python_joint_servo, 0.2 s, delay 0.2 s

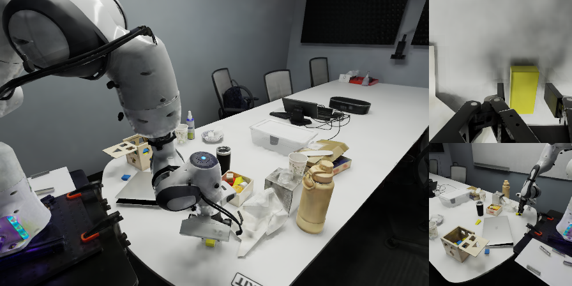R joints -47 52 13 -125 -18 179 -63, 454 -223 19, 13 11 -99, -64 77 0, 51. Camera 128 -653 639, 56 70 -44, 77 -63 -1
arm.servo_j([-0.827, 0.912, 0.222, -2.181, -0.309, 3.122, -1.106])
arm.gripper.move(0.051)

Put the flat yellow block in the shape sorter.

arm.servo_j([-0.828, 0.909, 0.222, -2.181, -0.312, 3.122, -1.097])
